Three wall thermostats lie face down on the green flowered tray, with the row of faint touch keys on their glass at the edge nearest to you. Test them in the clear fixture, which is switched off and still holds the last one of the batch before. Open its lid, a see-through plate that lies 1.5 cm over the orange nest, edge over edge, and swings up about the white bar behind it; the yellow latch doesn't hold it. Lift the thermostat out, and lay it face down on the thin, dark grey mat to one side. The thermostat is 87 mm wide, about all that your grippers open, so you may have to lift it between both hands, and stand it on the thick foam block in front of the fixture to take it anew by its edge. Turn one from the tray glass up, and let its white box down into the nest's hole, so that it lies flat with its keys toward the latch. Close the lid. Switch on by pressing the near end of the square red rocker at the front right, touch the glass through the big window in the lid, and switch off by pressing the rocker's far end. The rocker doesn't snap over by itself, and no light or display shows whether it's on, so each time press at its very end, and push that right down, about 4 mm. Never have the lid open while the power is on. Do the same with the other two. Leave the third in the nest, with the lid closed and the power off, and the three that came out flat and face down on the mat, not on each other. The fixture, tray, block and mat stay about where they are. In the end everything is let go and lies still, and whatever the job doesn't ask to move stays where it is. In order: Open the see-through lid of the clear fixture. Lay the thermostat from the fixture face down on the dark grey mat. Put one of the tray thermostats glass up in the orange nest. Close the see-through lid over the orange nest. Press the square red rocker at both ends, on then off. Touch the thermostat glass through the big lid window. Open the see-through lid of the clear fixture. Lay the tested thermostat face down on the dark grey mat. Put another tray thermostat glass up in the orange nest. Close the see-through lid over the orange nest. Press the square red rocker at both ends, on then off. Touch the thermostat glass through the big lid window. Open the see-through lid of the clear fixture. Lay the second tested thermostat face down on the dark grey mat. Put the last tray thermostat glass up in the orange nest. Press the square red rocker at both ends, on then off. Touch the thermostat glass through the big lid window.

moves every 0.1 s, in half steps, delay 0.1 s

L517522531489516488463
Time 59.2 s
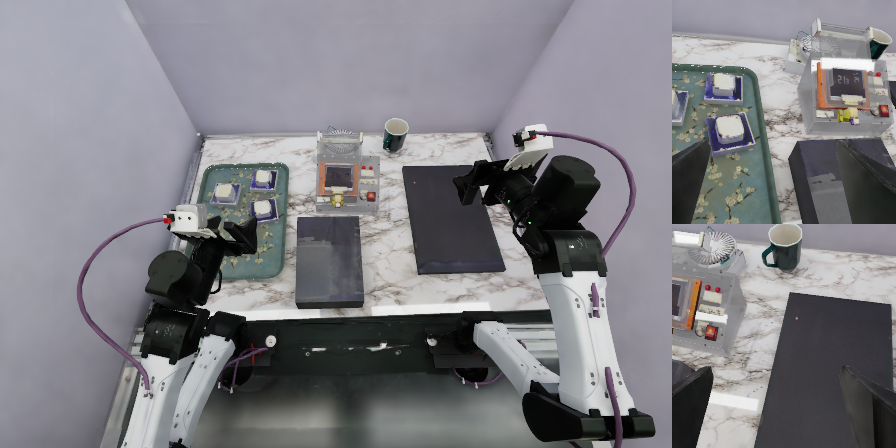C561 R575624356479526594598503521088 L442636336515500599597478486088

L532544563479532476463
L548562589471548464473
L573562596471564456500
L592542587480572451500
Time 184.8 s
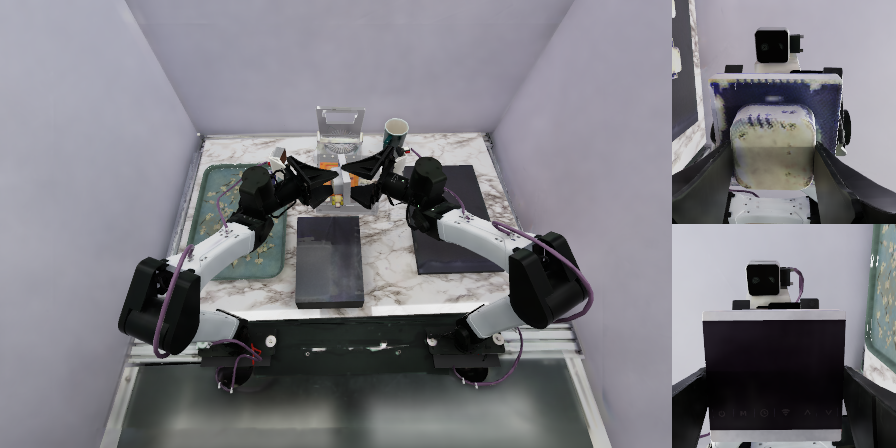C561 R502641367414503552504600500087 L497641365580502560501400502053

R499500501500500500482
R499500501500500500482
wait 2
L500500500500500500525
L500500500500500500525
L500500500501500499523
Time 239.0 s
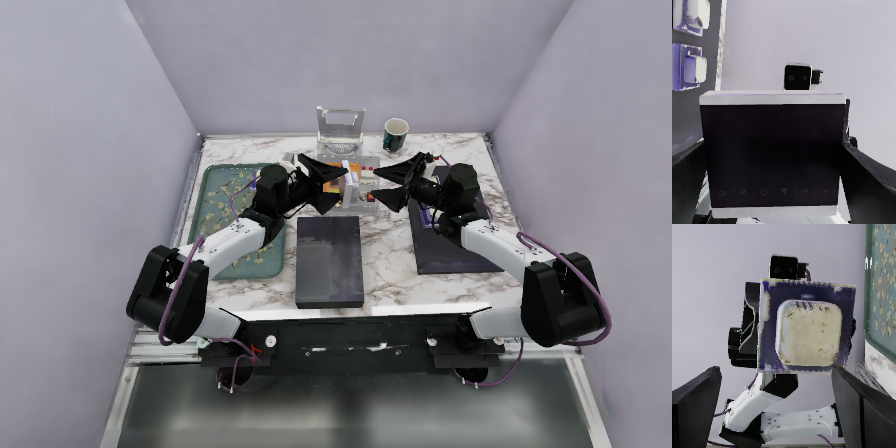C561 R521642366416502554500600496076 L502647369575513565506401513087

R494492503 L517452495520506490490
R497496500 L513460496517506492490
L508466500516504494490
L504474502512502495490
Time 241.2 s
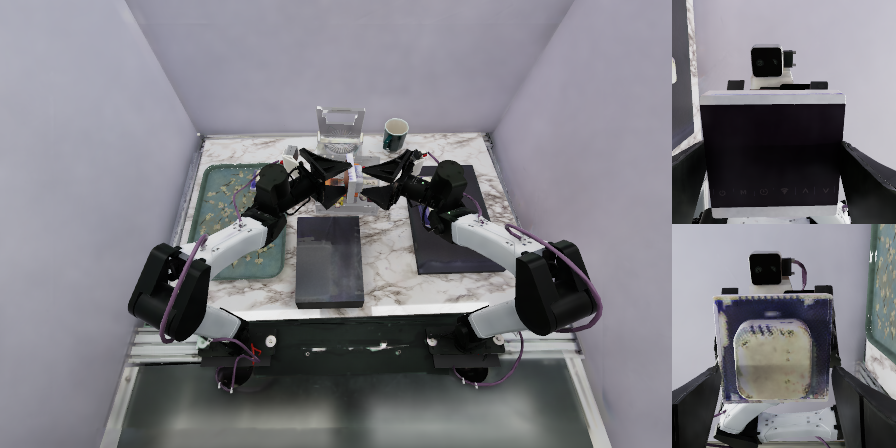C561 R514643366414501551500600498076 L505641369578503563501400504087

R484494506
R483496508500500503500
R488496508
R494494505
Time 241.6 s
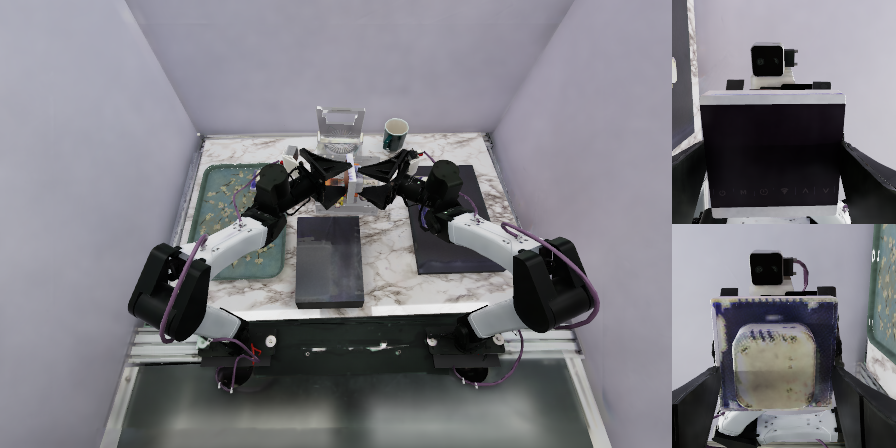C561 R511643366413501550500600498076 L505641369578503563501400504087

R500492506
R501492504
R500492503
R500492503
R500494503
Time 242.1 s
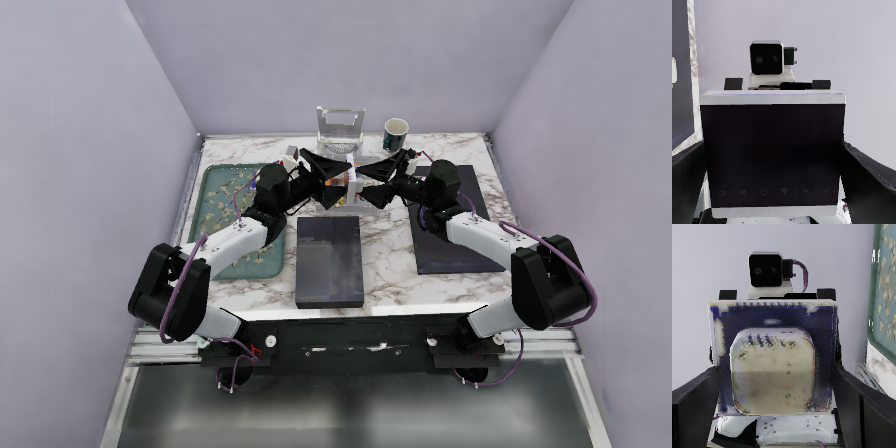C561 R511643367414501551500600498076 L505641369578503563501400504087

R501496501
hold
hold
hold
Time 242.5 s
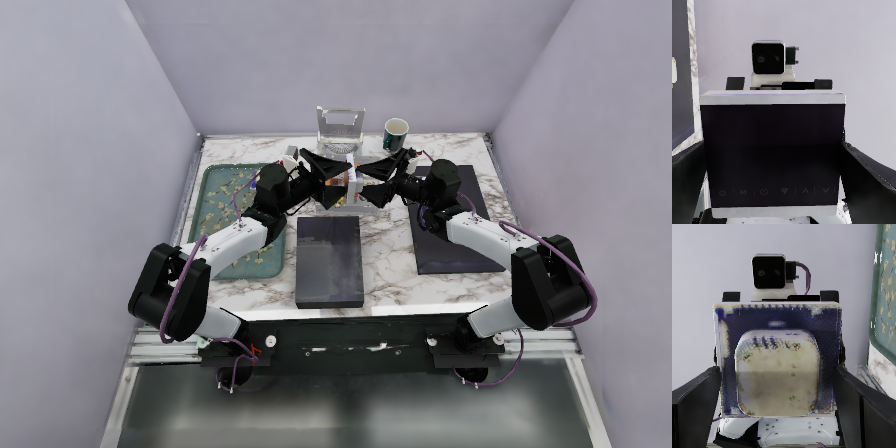C561 R511642367414500551499600498076 L505641369578503563501400504087

R500500500500500500460
R500500500500500500460
R500500500500500500467
R500498500500500500481
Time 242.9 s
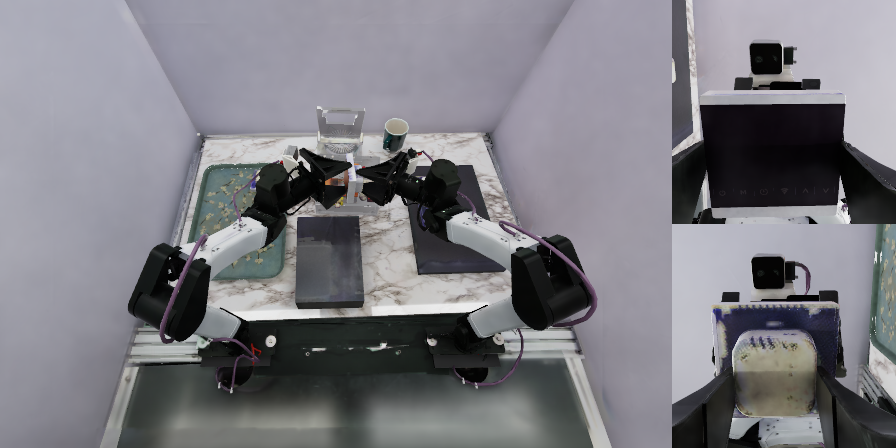C561 R511642367414500551499600498052 L505641369578503563501400504087

R500498500500500500481
R500498500500500500481
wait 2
L500500500501500501514
hold
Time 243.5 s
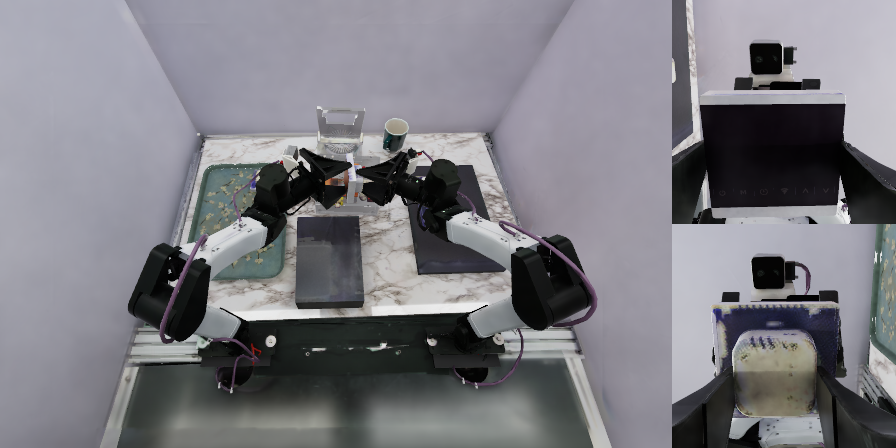C561 R511642367414500551499600498052 L505641369578503563501400504087

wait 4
R513498499 L480500499
R524498500 L463500498
R541500498500498497490 L442504498500500506500
R557502497 L424506499500500508500
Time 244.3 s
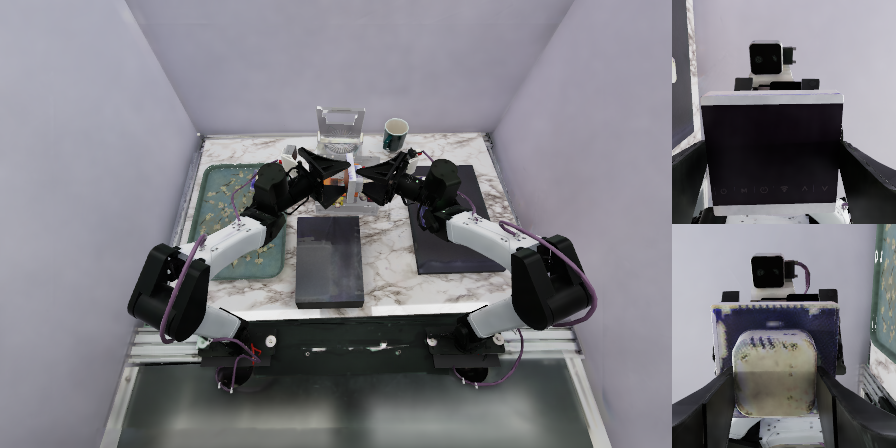C561 R511642367414500550499600497052 L502641369578503562501400504088

R583524490503500473490 L407528519498502531500
R596542475504500453490 L405562537494506554500
R601558457508496434490 L407594555486510574500
R603566447507492424490 L406614560483512585500
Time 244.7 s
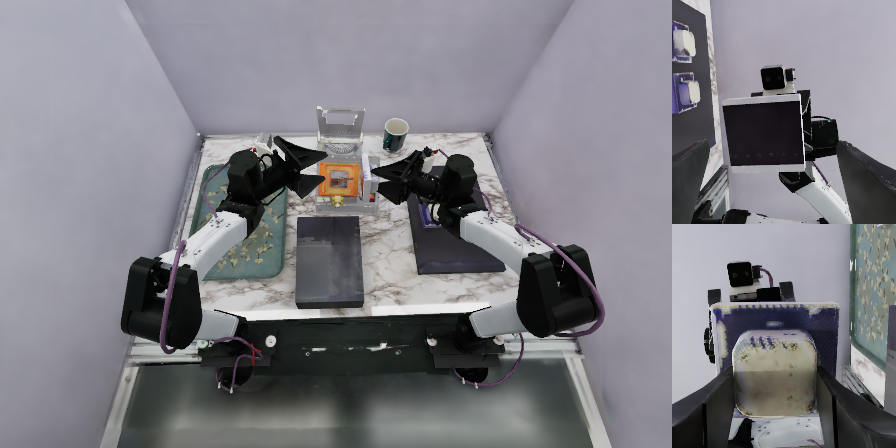C561 R525646368417513555514599497052 L485637378573510568517402496088

R605578449506490417490 L406640557475514592500
R606592445500490414490 L401656551470514595500
R609602442498490411490 L398656546467514595488
R612604439496492409490 L390650542470512595488
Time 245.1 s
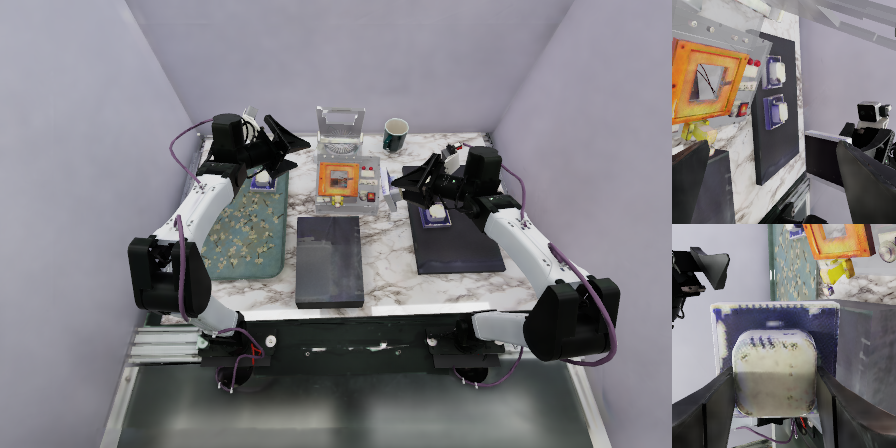C561 R540654364428541556550587501052 L470646392563540567556417497086

R616596441496492409490 L386644541471508596491
R621590443499494409490 L380640540474506596500
R623582446500494411490 L376634542474506596500
R624578450503494411490 L372630543474504596500
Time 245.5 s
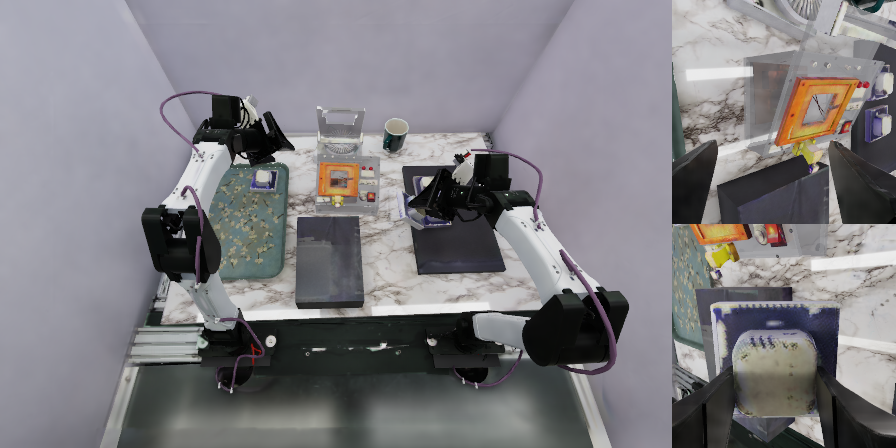C561 R556666359451568555581558501052 L455659405541564565585448498077

R626578451502496412490 L372626543474504594500
R627584450499498412490 L372622540474502591500
R616596452496498420490 L397626520476502572500
R604600457494500430490 L420628504477500555500
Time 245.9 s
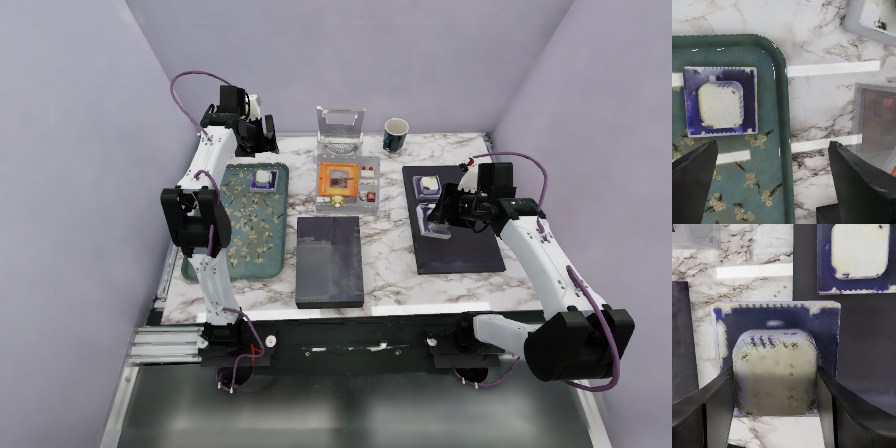C561 R572674354480579558597522503052 L440671416512577562599486498077

R575602470496498450490 L448630487480500534500
R550598484500498467490 L467636487483498520500
R530586497504498480490 L479616486485498511500
R518576505506498489490 L486588488487498506500
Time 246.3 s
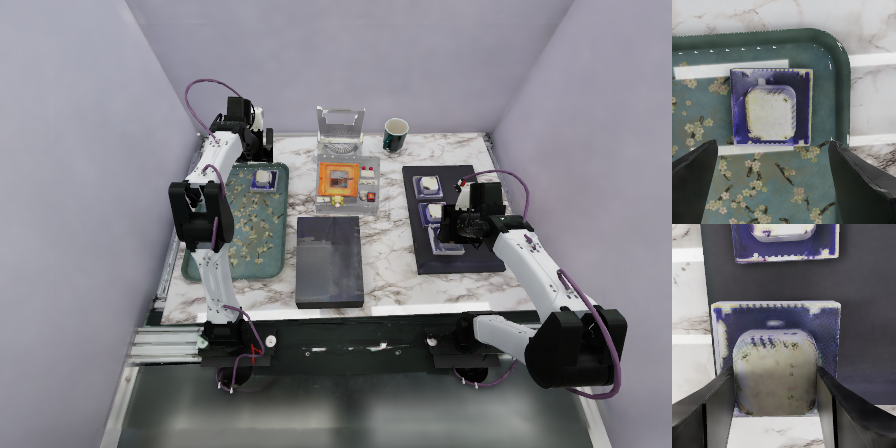C561 R580689349495584554600503503052 L434684415502581559600499498077

R514560509506498495490 L491558490490498504500
R510550508 L492544488491498502500
R508542503 L492546483489498502500
R507538499 L493548480486498502500
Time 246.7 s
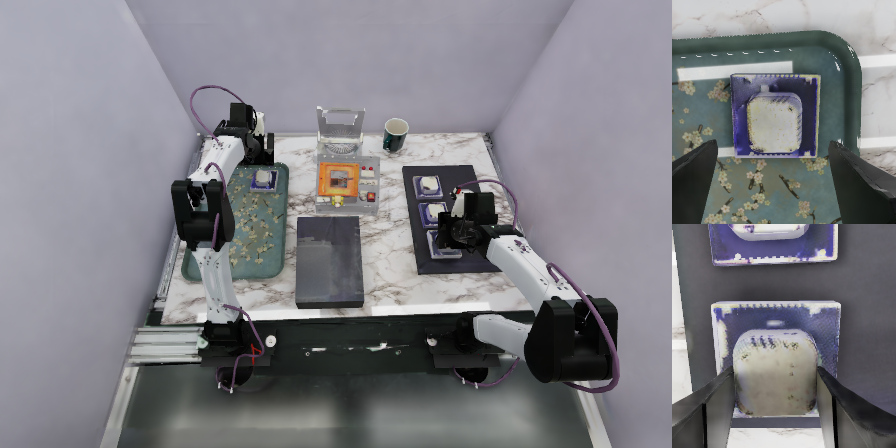C561 R581695351496583556600502504052 L434686417501580560600500498077

R507534496 L494544478486498502500
R509528492 L494534484490500501500
R508524490 L495524486492500500500
R508522488 L498512491
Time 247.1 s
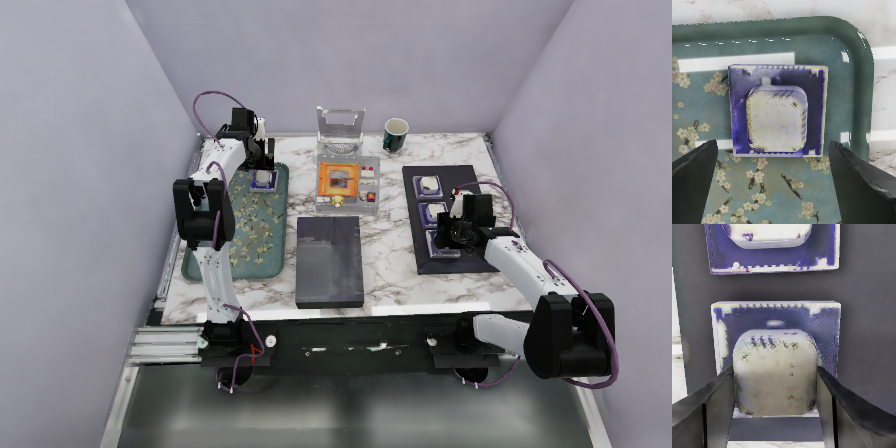C561 R581696352496582558600502504052 L433691414500583556600501498077

R508522488
R508524485 L504498499
R506522486 L504498499
R505514490 L504498499
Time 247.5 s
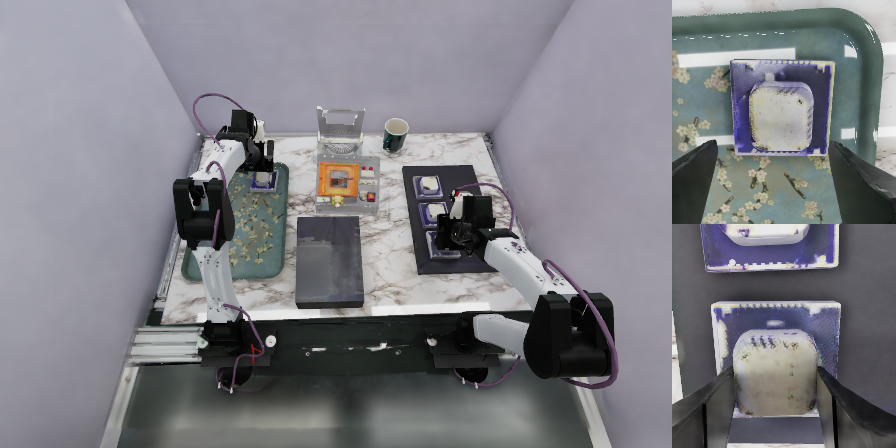C561 R581698351497582557600501504052 L433692414500583555600501499077

R503510494 L503496500
R503510494 L503496500
R503510494 L503496503
R503510494 L503496503
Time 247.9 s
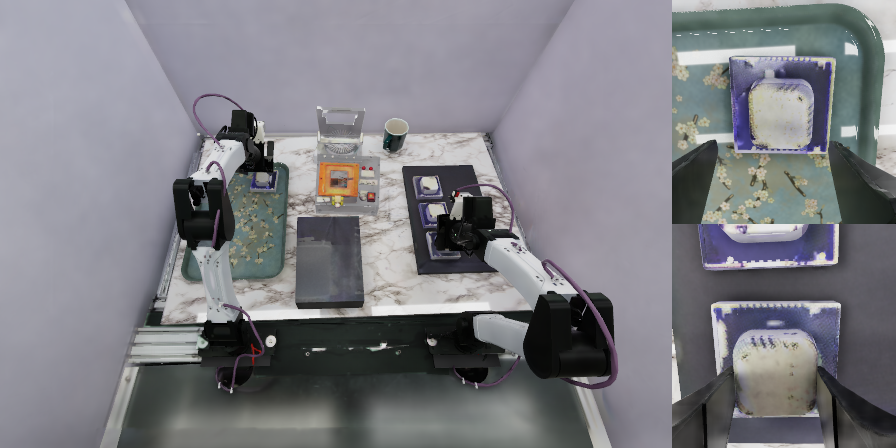C561 R581698351497582557600501504052 L432692414500584555600501499077

R503510494 L503494503
R503510494 L501494504
R503510494 L501494504
R503510494 L501494504
R503510494 L501494504
R503510494 L500496503
R503510494
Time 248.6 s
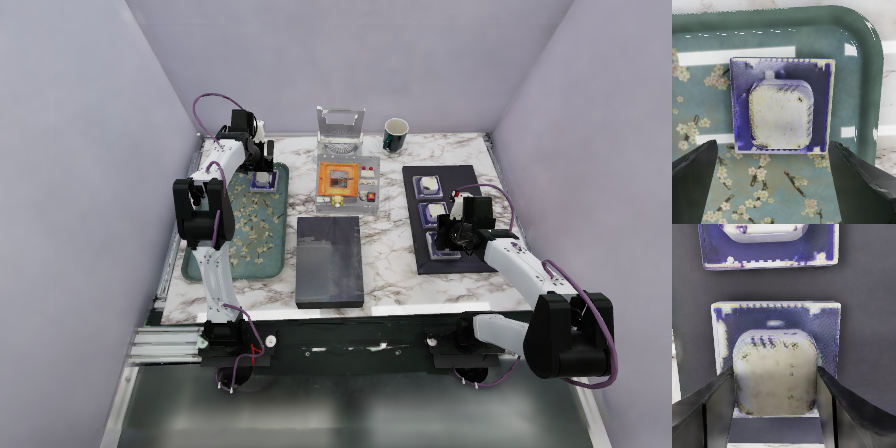C561 R581698351497582557600501504052 L433691414500583555600501499077

R503510494
R503510494
R501504499499500499537 L504512504
R500500500500500500537 L505524509
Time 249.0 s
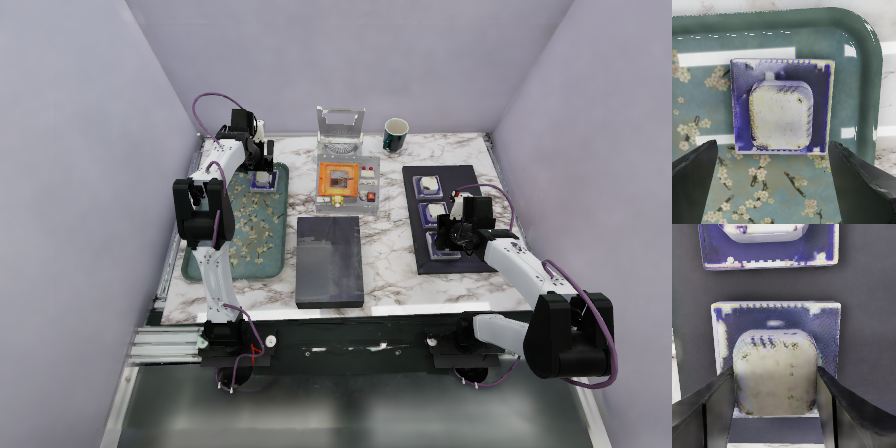C561 R581698351497582557600501504056 L433691414500583555600501499077

R500500500500500500532 L505532512
R500502497 L503536516503502500500
R500502494 L501524516
R500504492 L502520514506502500500
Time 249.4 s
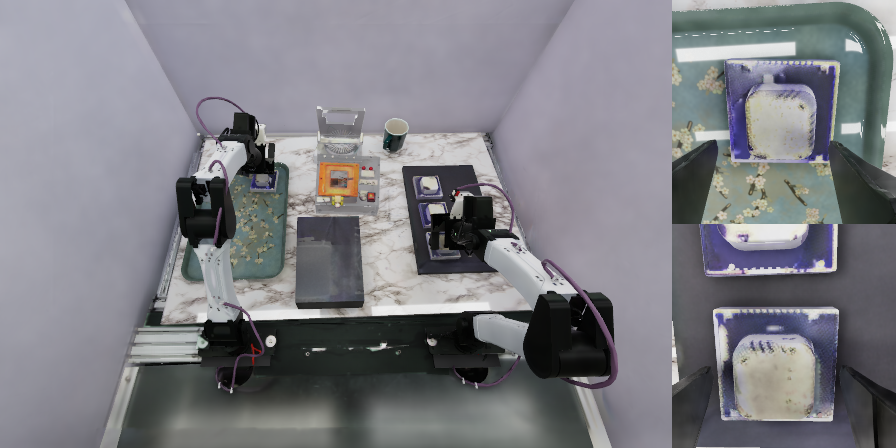C561 R581698352497581559600501504088 L433696415500584554600501498077

R500504492 L501520510
R500504492 L501528504
R500504492 L501534501
R500504492 L500536497
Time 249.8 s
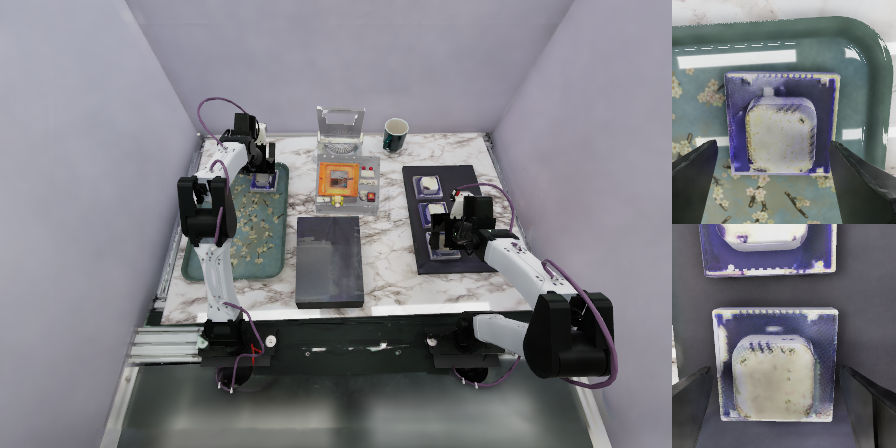C561 R582698352497581559600501504088 L433697416500583555600501498077

R499504493 L500536497
R499504493 L500534497
R499504493 L500528497
R499502493 L500522497
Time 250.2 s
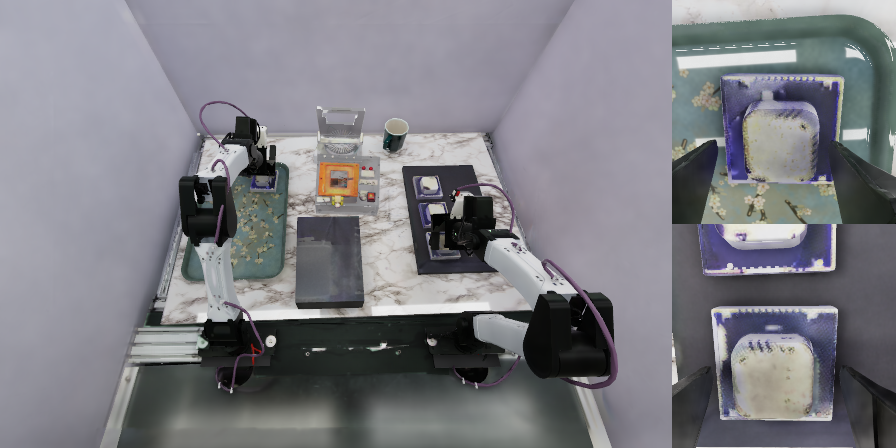C561 R582698351497581558600501504088 L433700417500583555600501498077

R499502496 L502518496
L502516496
L500518494
L500518494
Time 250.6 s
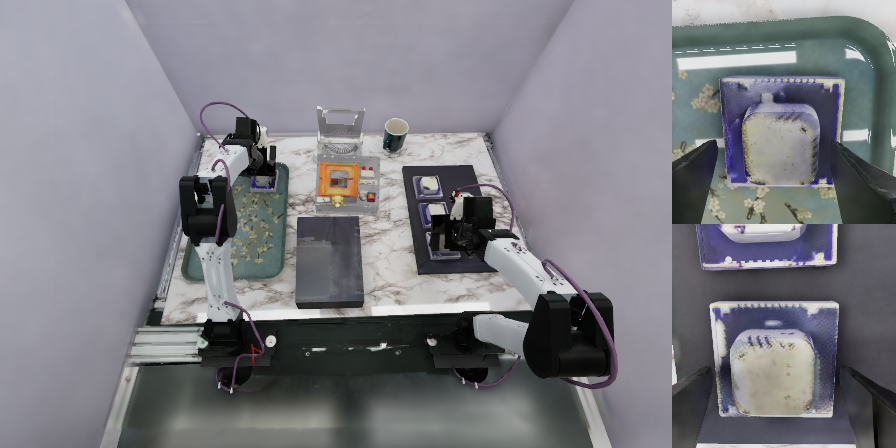C561 R582698351497582557600501504088 L433700417500583556600501498077

L500514494
L501506499
hold
hold
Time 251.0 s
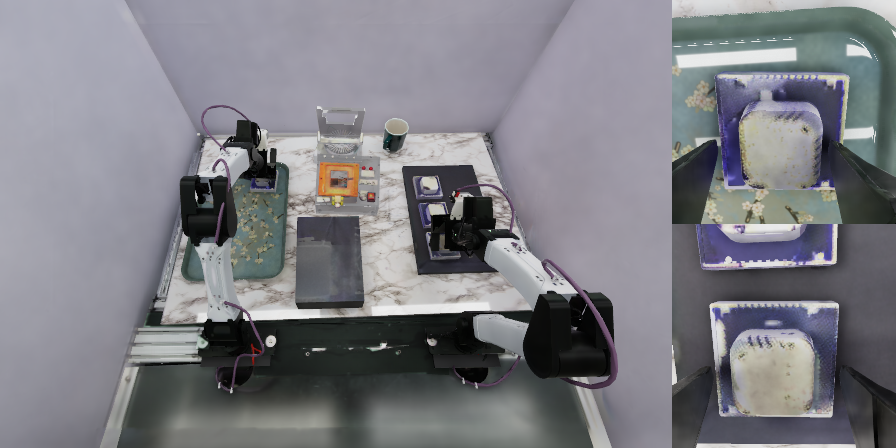C561 R582698351497582557600501504088 L433702416500583555600501498077

hold
hold
hold
L501500499500500500460
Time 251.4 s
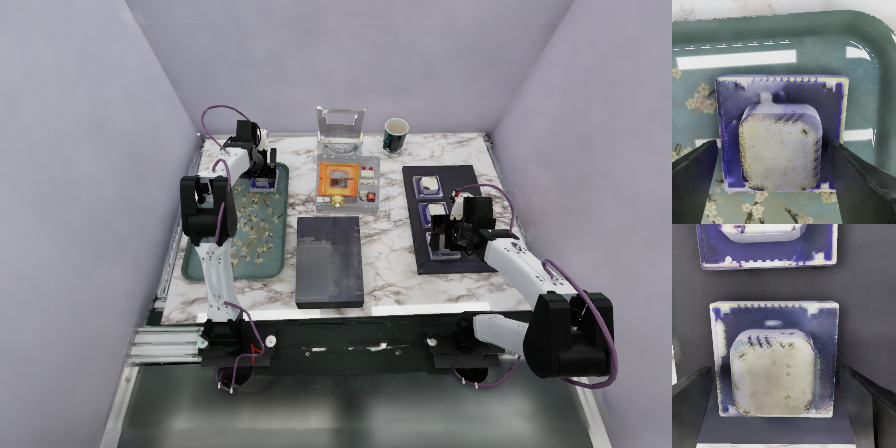C561 R582698351497582557600501504088 L433702416500583556600501498077

L501500499500500500460
L500500500500500500467
L497498500500498500483
L497498500500498500483
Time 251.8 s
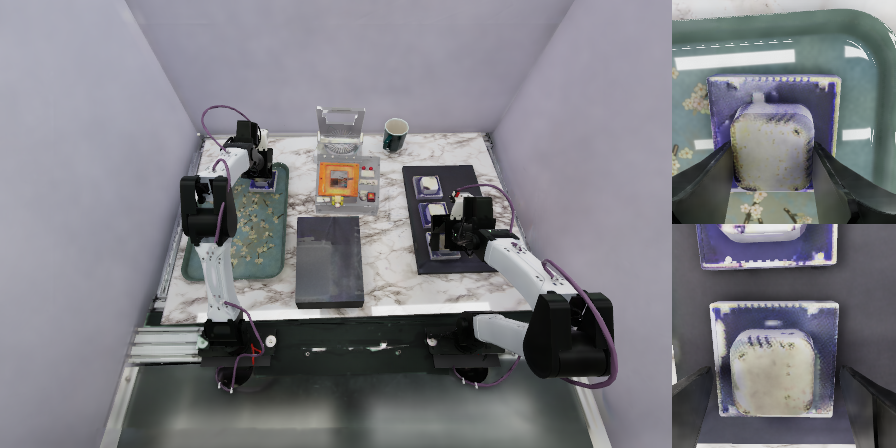C561 R582698351497582557600501504088 L433702416501583556600500497050

L497498500500498500483
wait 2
R500474500 L497474500
R500450500 L499450499
R497424503500500503500 L500422500
R494400511504500504500 L500394503
R471406515501500526500 L507372505506500495490
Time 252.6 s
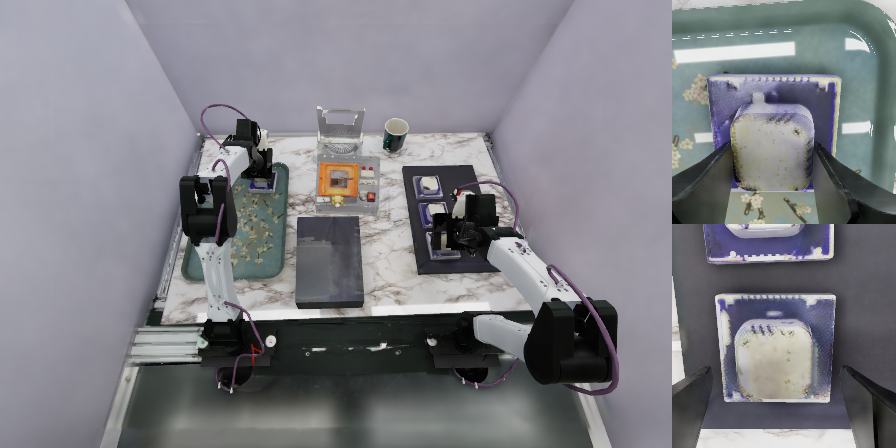C561 R582691351497582558600501504088 L433699415501585552600500497050

R448424511498500545500 L511368498508500490490
R426442510492500566500 L536376465506498471490
R411448515490500579500 L560374438505496449490
R401448522490498587500 L582364418508496428490
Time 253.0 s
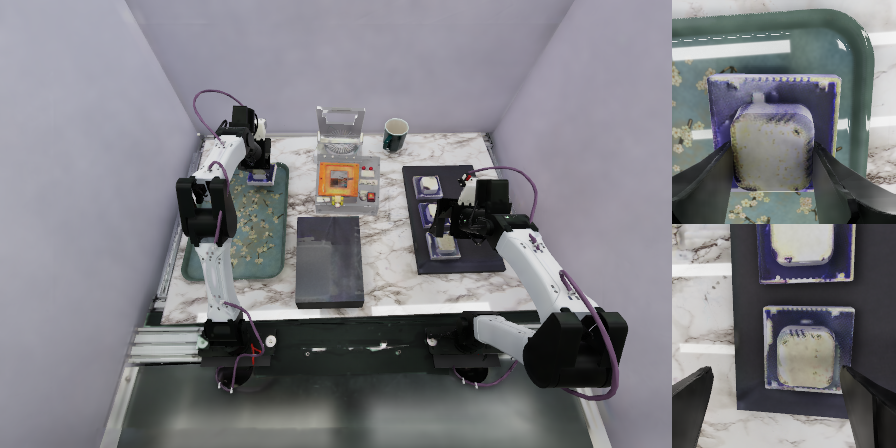C561 R574682353479579558597523504088 L436690413507586551600493498050

R395442524494498592500 L597356410510494416490
R394432528496498595500 L605358411512494409490
R393422537501498594500 L608366416513494404490
R396422540502498595500 L610370422515494403490
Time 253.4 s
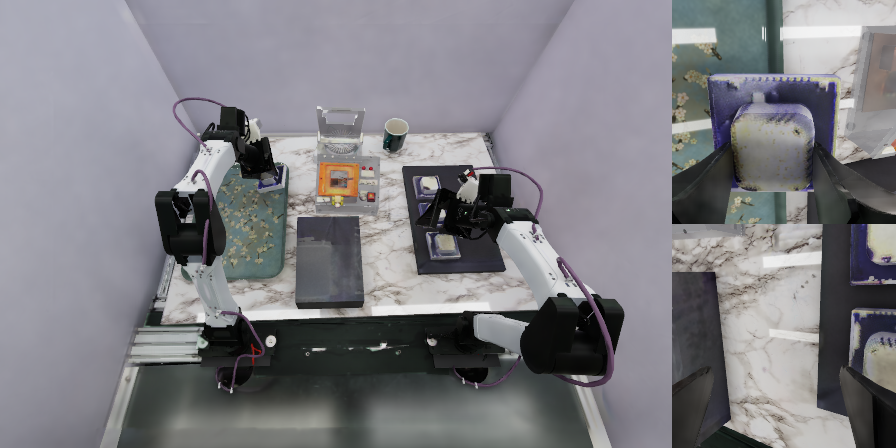C561 R560676355450567554580560501088 L448677397534579551591459503050

R397426539501498596500 L612366424516496402490
R396430531498496596500 L611358427518496400490
R396424531501494596500 L613350428519498399490
R395414533503494596500 L611346427519500399490
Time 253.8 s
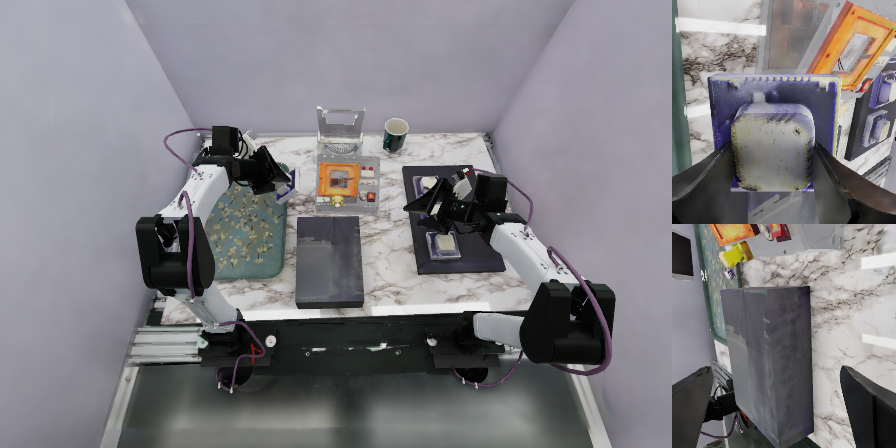C561 R547671360428543555549587496088 L461668383558560555566426511050

R398406533508494595500 L613344425522502399490
R401400533509496594500 L615344421521504401490
R401394533512498594500 L610342419522504402490
R384402524513498583500 L605350440523504418490
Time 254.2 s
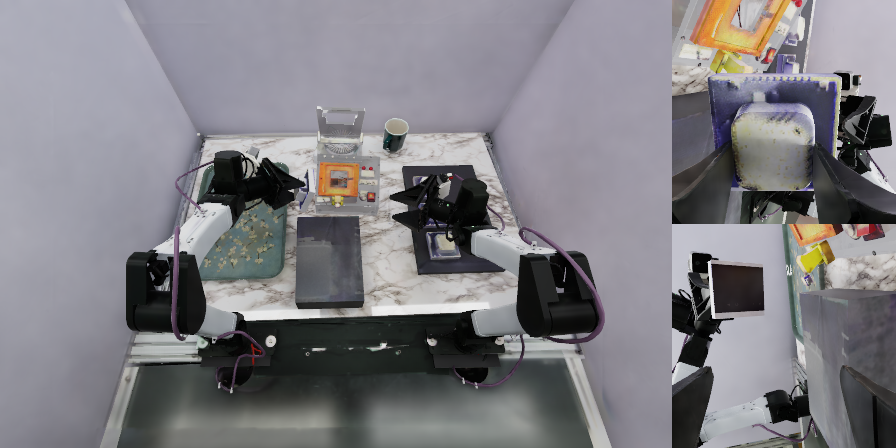C561 R533666364417516554513599492088 L477659370574532559530405513050

R369410516513500571500 L600362456523502433490
R375410508514502555500 L594382482524500455490
R401404506516508539500 L589406498521496470490
R438386518518512526500 L555424507519494480490
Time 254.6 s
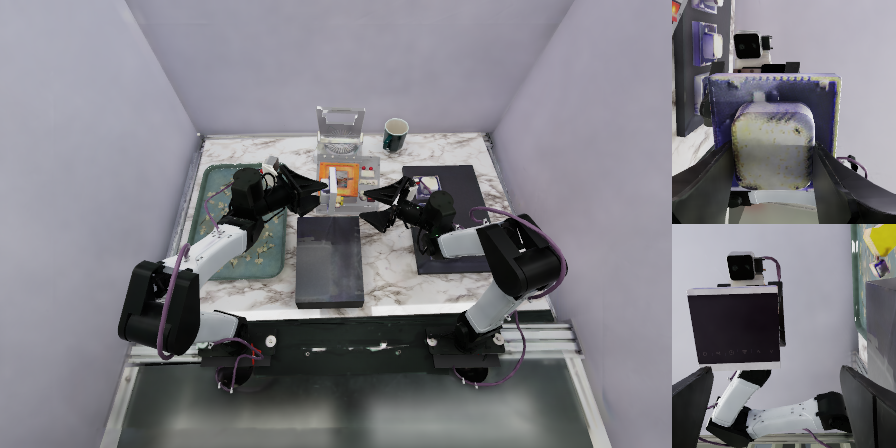C561 R512662362413497549490599489088 L493649363582512557508401510050

R459384529517514519500 L526440514516492485490
R478412523512512513500 L503444521516490488490
R489436515508508509500 L498442518518492490490
R497462511504506504500 L499442514518496490490
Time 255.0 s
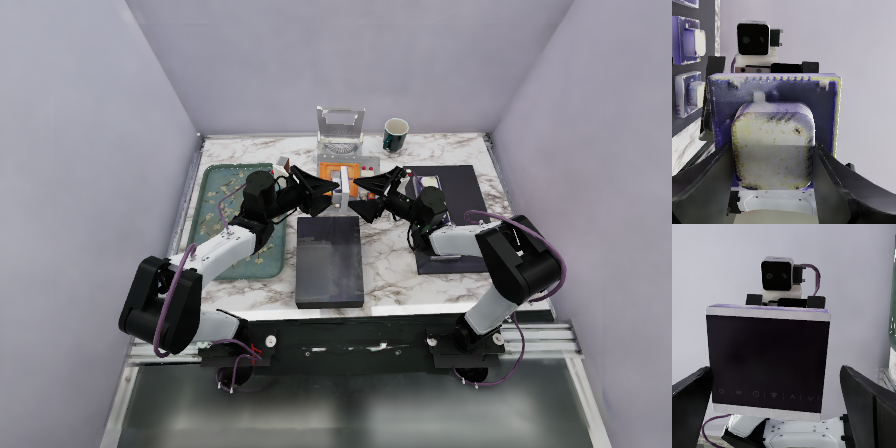C561 R508651365416488553483599497088 L497648363581511558506401510050

R495474510 L499444511518498490490
R494472508504504504500 L501446510516498491490
R494466505505502506500 L501456507515498492490
R496466504508502506500 L501472504509498495490
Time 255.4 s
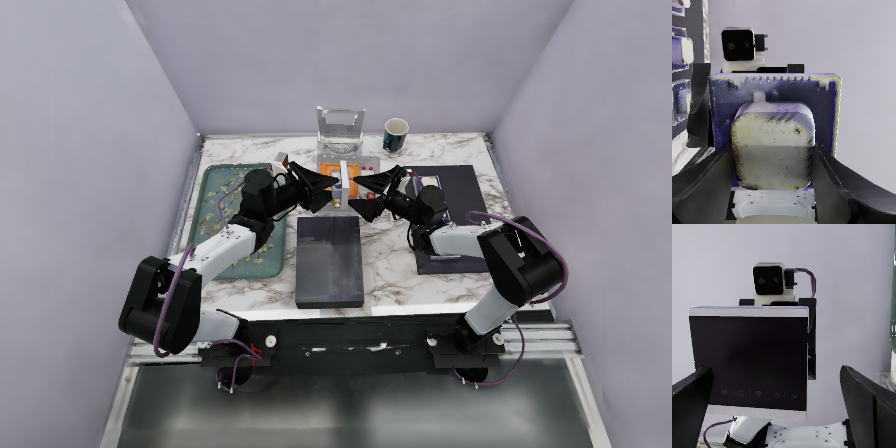C561 R507651366417489554484599495088 L497643365580504559502400504050

R497474503507500505500 L500490500
R500486500
R499496499
hold
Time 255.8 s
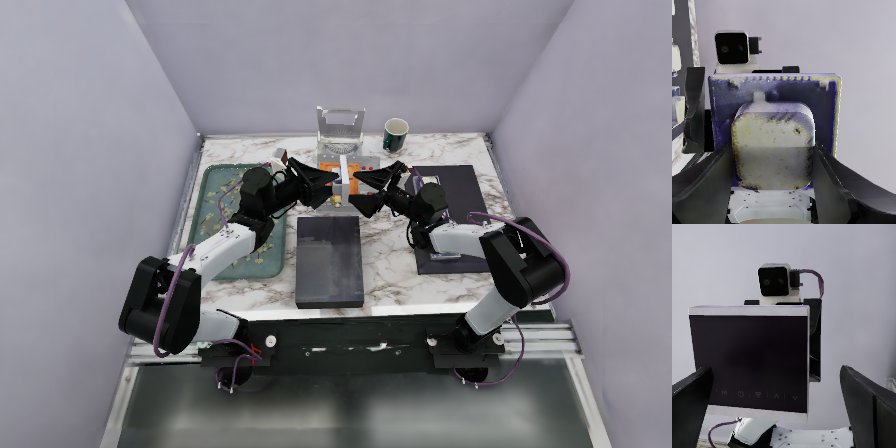C561 R507648366417486554482598497088 L497641365580502560501400502050

hold
R496492498 L499504499
R490482498501498501500 L499504499
R487474498
R486470499501496504500 L500504497
R492472500
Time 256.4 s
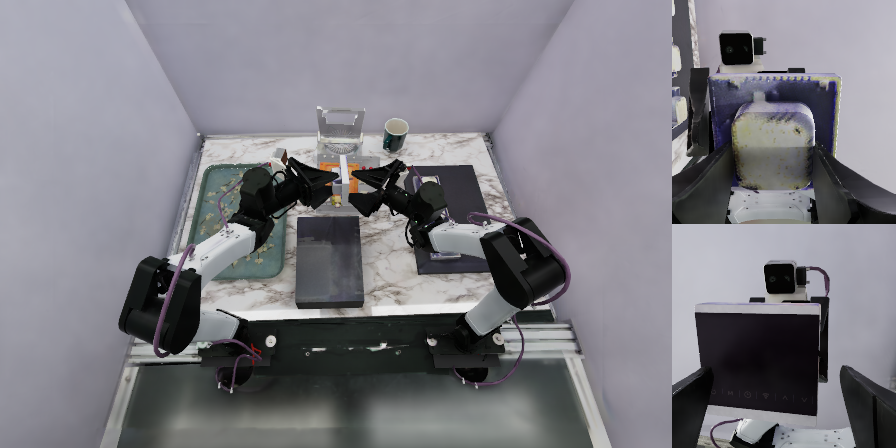C561 R505644365417484553480598500088 L497641365580502560501400502050

R494476503
R497478503
R497470500
R497460500 L500504497
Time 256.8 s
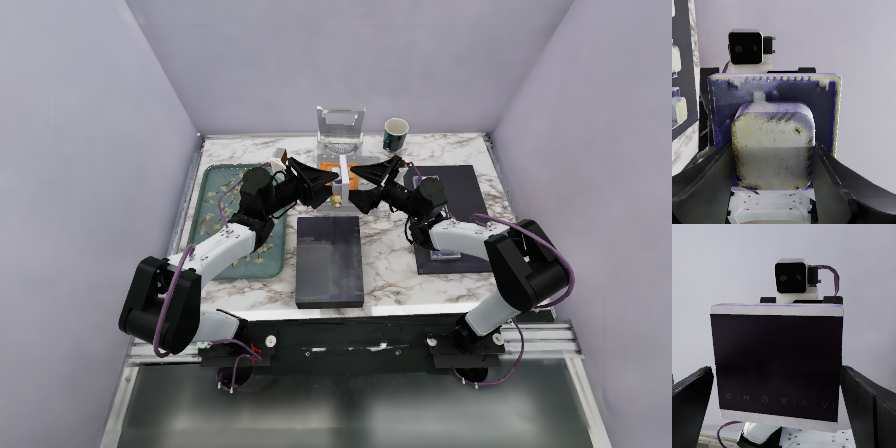C561 R505642366416485553481598497088 L497641365580502560501400502050

R499452499 L500504497
R497450497504500499500 L500508500
R496450496507500496500 L500512500
R493454495509500492500 L500516500496502504490
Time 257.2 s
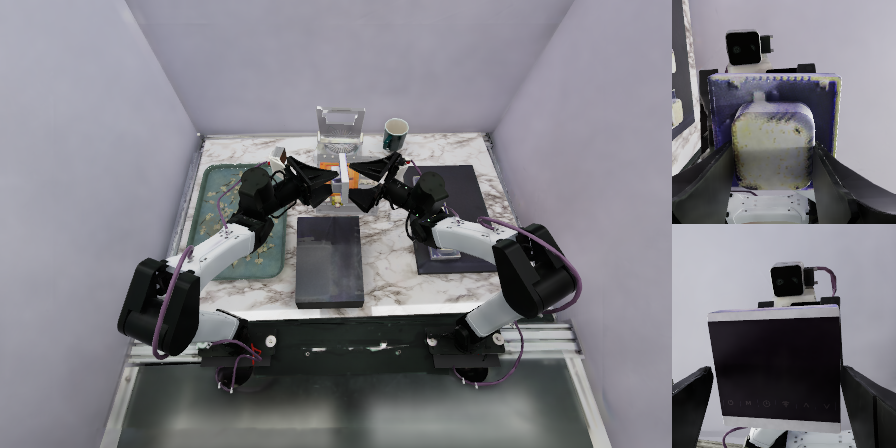C561 R504641366416490553484598493088 L497639365580500560500400500050

R492456494513500488500 L503516500496502504490
R489456494514498485500 L501518501494502505490
R489456494515498484500 L503516500496502504490
R489460491516498482500 L501518501496502504490
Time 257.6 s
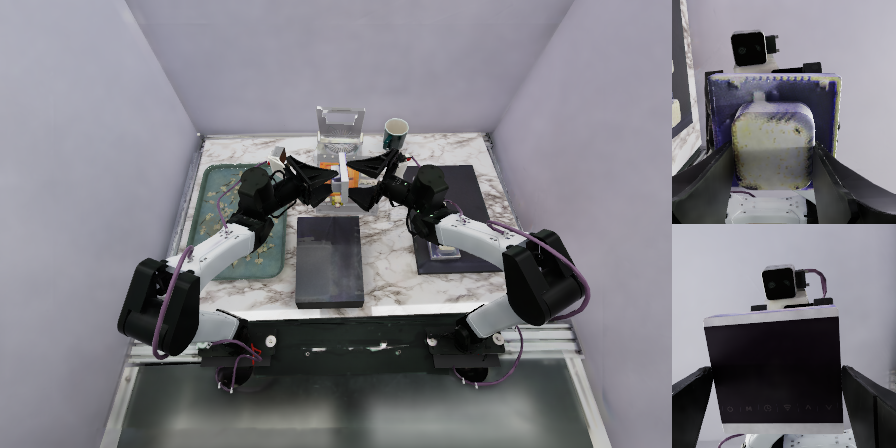C561 R503639367416497554491599491088 L497638365579499561498400501050

R488466489518496481500 L501522499497502508490
R489478488518496484500 L503528497497502508490
R489490488519494488500 L503530497497502511490
R491498487519494491500 L504528496498504510490
